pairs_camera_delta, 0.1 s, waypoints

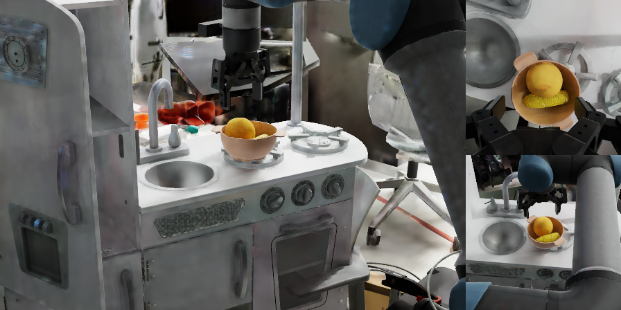R 18 -110 1475, 1 93 36, 71 -26 65, 85. Camera 835, 0 -93 -36

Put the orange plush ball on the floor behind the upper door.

position x=+2 y=-4 z=+7 rotation rx=-0.1 ry=+0.0 rz=+0.4
